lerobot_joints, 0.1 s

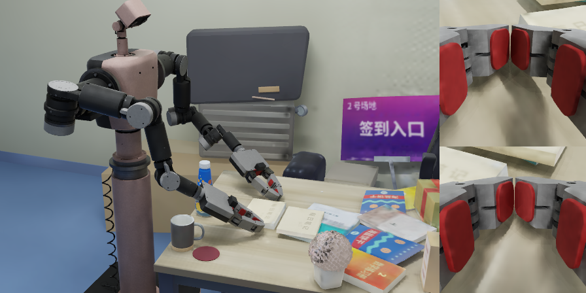R joints -14 100 82 64 -28 -47 19, 572 -80 24, 71 44 -55, 46 -88 -10, 12. L joints -82 -76 135 -93 32 20 -50, 574 170 22, 75 -46 -47, -47 -88 10, 12. Camera 993 -1679 931, -32 88 -34, 94 34 0
{"right_j1.pos": -13.5, "right_j2.pos": 100.2, "right_j3.pos": 81.9, "right_j4.pos": 63.7, "right_j5.pos": -27.5, "right_j6.pos": -46.7, "right_j7.pos": 18.7, "right_grip.pos": 11, "left_j1.pos": -82.4, "left_j2.pos": -75.8, "left_j3.pos": 134.6, "left_j4.pos": -92.7, "left_j5.pos": 32.0, "left_j6.pos": 20.0, "left_j7.pos": -50.2, "left_grip.pos": 11}

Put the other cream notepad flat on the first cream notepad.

{"right_j1.pos": -13.7, "right_j2.pos": 100.2, "right_j3.pos": 81.9, "right_j4.pos": 63.5, "right_j5.pos": -27.5, "right_j6.pos": -46.7, "right_j7.pos": 18.7, "right_grip.pos": 11, "left_j1.pos": -82.4, "left_j2.pos": -76.1, "left_j3.pos": 134.6, "left_j4.pos": -92.4, "left_j5.pos": 32.3, "left_j6.pos": 20.0, "left_j7.pos": -50.0, "left_grip.pos": 11}
